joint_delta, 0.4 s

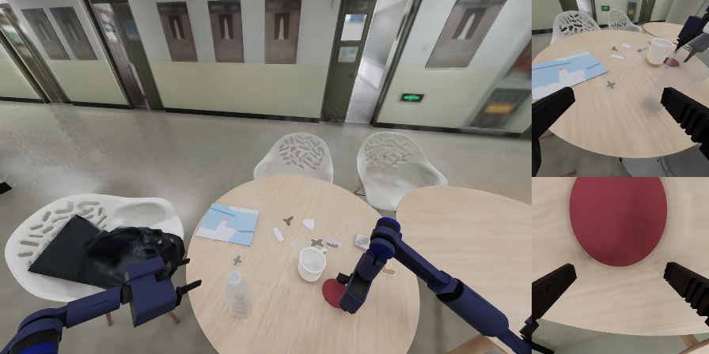R joints -52 58 48 -115 44 111 3, 361 -281 40, -1 -1 -100, 76 -65 0, 82. L joints 81 67 -63 -128 -36 52 10, 382 224 169, 55 -70 -46, -76 -65 8, 82. Base. Camera 127 -1 725, 79 0 -61, 0 -100 0

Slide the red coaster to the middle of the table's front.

R495500498501492491499500 B500500500
